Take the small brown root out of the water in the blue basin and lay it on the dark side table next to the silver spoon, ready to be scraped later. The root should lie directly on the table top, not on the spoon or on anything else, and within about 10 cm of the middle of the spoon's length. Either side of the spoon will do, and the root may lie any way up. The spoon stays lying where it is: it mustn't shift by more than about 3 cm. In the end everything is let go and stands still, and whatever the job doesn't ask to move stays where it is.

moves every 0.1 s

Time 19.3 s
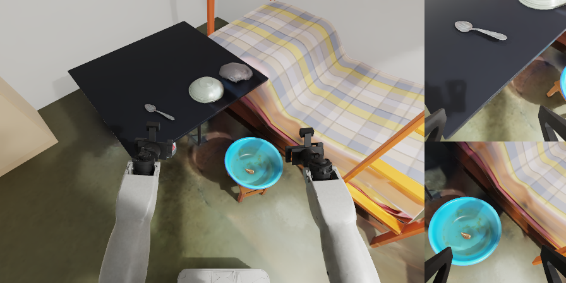C557 R587681362508561579599484502089e579649210 L445676365495560580599512497089e450649213 E500558

R506500492500501500500 B505501506
R512501483500502500500 L498498501 B510501512
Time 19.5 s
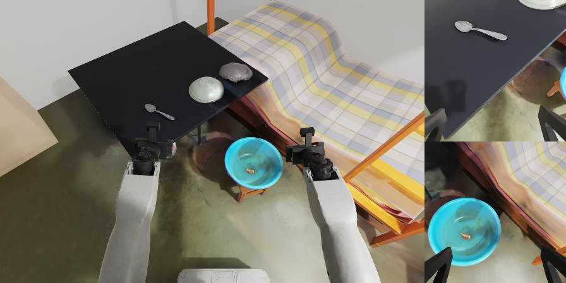C557 R589680361509561579599484501089e579649210 L445676365495560580599512497089e450649213 E500558

R516501479500503500500 L498498501 B514502516
R514505476499503500500 L499499501 B518502518
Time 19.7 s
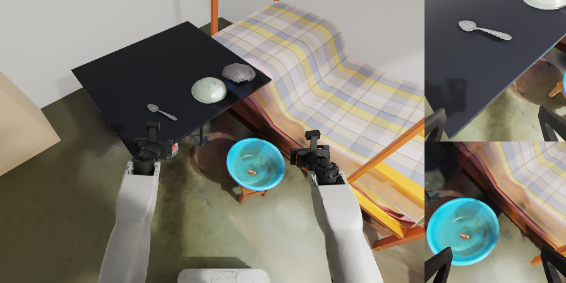C557 R592680357511561579599484499089e579649206 L445676365495560580599512497089e450649213 E500558

R513503477500503501500 B519503519
R515502477500503501500 B520503519
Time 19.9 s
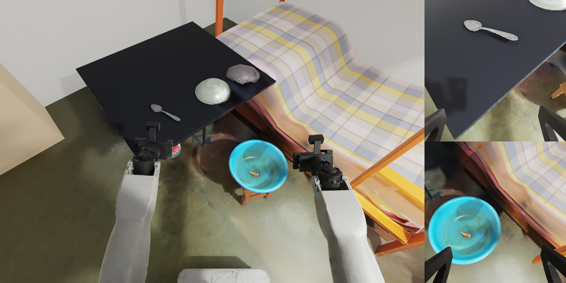C557 R594680353512561578599485497089e580649202 L445676365495560580599512497089e450649213 E500558

R516502477500503500500 B520503518
R513502477500503500500 B520503518
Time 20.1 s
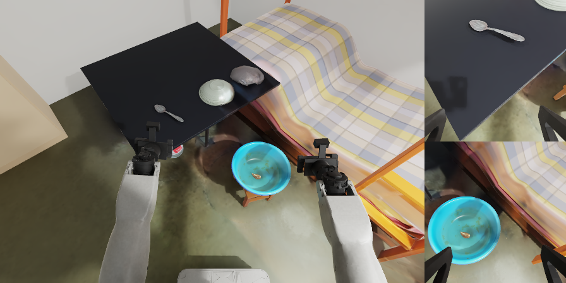C557 R598680349513561578599484495089e580648198 L445676365495560580599512497089e450649213 E500558

R513502476500503500500 B520503518
R514502476500503500500 B519503519
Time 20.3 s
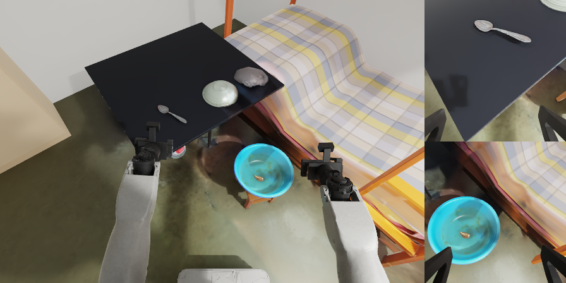C557 R600680346515561578599484494089e580648195 L445676365495560580599512497089e450649213 E500558

R514503476500503500500 B519503519
R513503476500503500500 B519503519
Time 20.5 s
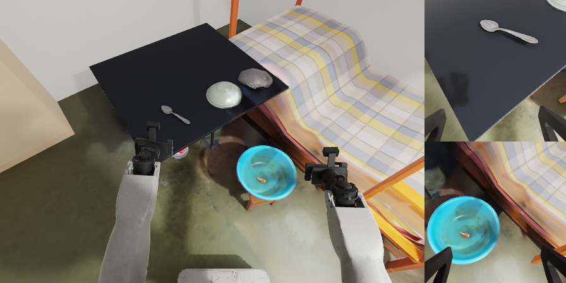C557 R604680341517561577598484492089e580647191 L445676365495560580599512497089e450649213 E500558

R513502476500503500500 B520503519
R513502476500504501500 B520503518
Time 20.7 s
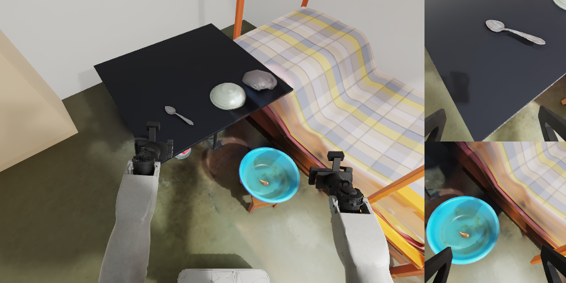C557 R607680336518561577598484490089e580646187 L445676365495560580599512497089e450649213 E500558

R512502476500504501500 B520503518
R511502476500503500500 B520503519
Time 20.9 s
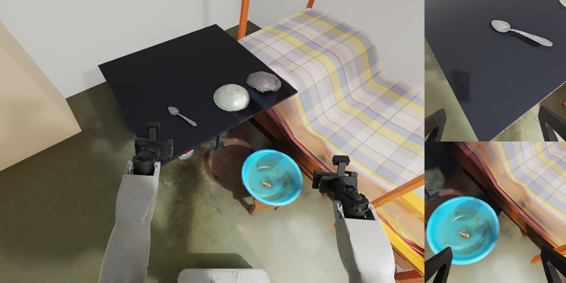C557 R609680332520561577598484487089e580645183 L445676365495560580599512497089e450649213 E500558

R510502475500503500500 B520503519
R512502475500503500500 B520503519
